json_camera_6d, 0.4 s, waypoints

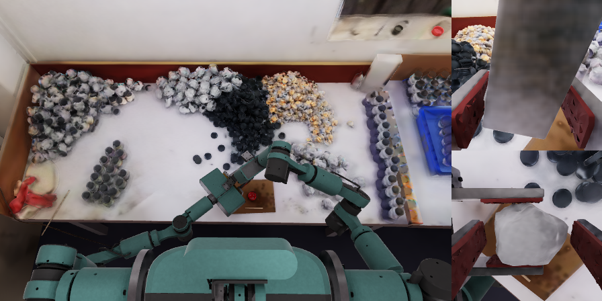R 74 73 1101, -26 29 92, 77 -51 38, 56. L 69 82 1116, 77 -54 35, 64 71 -31, 41. Camera 1166, -1 -40 -92
{"right": {"position": [0.074, 0.073, 1.101], "rotation": [-0.581, -0.809, 0.088, 0.770, -0.511, 0.382], "gripper": 0.056}, "left": {"position": [0.069, 0.082, 1.116], "rotation": [0.080, -0.463, -0.883, 0.637, 0.705, -0.312], "gripper": 0.041}}

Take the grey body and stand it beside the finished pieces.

{"right": {"position": [0.082, 0.064, 1.073], "rotation": [-0.581, -0.810, 0.083, 0.768, -0.512, 0.384], "gripper": 0.056}, "left": {"position": [0.069, 0.082, 1.116], "rotation": [0.081, -0.465, -0.882, 0.638, 0.704, -0.313], "gripper": 0.000}}
